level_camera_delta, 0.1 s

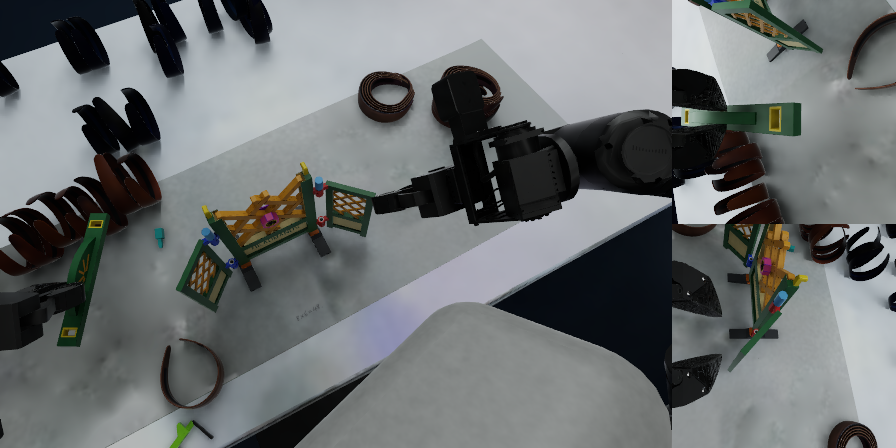R 83 583 281, -45 84 30, 85 29 44, 38. L -399 603 143, 0 87 49, -100 0 -1, 12. Camera 872, 0 93 38, 100 0 0

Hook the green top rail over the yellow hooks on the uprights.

R500500500500500500501 L530476510501520500488
